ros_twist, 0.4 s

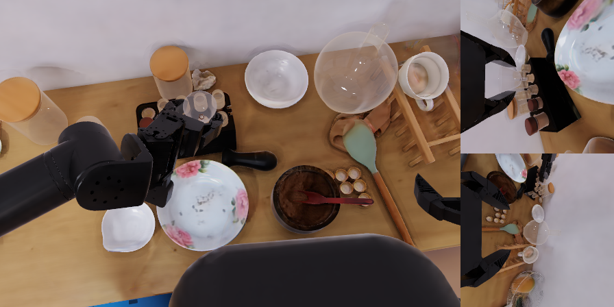R 264 -345 246, 79 19 -59, 24 -97 0, 94. L 459 46 148, 61 -35 -71, 50 86 1, 63. Camera 124 32 916, 30 -4 -95, -14 -99 0

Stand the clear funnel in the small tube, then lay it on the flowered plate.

right_twist: {linear: {x: 0.000, y: 0.000, z: 0.000}, angular: {x: 0.00, y: 0.00, z: 0.00}}
right_gripper: {position: 0.094}
left_twist: {linear: {x: 0.000, y: 0.001, z: -0.018}, angular: {x: 0.00, y: 0.00, z: 0.00}}
left_gripper: {position: 0.040}
